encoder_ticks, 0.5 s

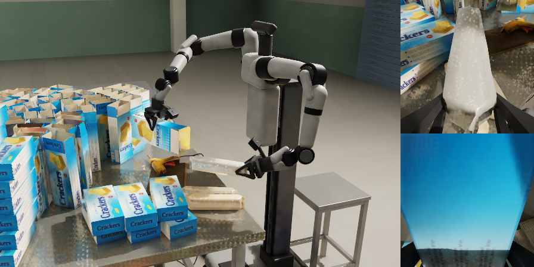R joints -76 31 -78 -93 -9 26 -74, 478 -65 243, 5 -8 -99, 87 49 1, 55. L joints -17 101 -77 -99 54 -62 -24, 258 349 177, 69 -63 -36, -68 -74 -2, 48. Camera 919 1697 871, -32 -88 -34, -94 35 0
1178,2397,1164,990,1943,2339,1208,55,1851,3198,1166,923,2660,1345,1773,48

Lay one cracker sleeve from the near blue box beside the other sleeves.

1178,2397,1164,990,1943,2339,1208,50,1930,3112,1169,1004,2710,1310,1903,42
